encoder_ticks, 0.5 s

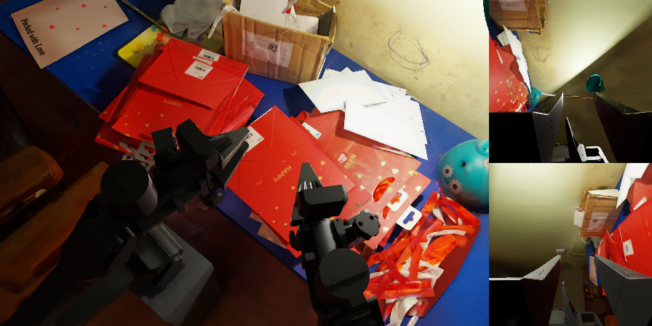R joints 60 66 35 27 13 90, 230 87 270, 69 72 -7, -4 -6 -100, 40. L joints -8 10 32 -23 5 -90, 201 186 310, 98 -22 -1, 1 0 100, 39. Camera -23 1 875, 32 26 -91, 63 -78 0
2725,2794,2449,2350,2197,3072,40,1957,2161,2413,1790,2102,1022,39

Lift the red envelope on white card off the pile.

2774,2847,2149,2566,2170,3045,40,1957,2161,2413,1791,2102,1022,40
